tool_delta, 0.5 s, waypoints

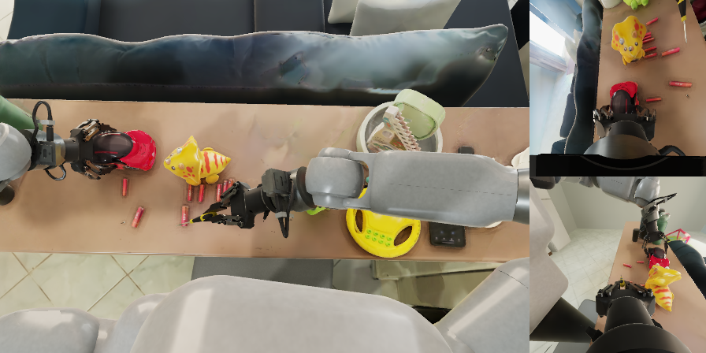R -121 785 140, -78 62 -11, -14 1 99, 14. L -356 844 313, 35 87 36, -3 39 -92, 87. Camera 892, 0 96 28, 100 0 0

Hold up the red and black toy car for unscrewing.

R573502628506502496486 L500500500500500500460
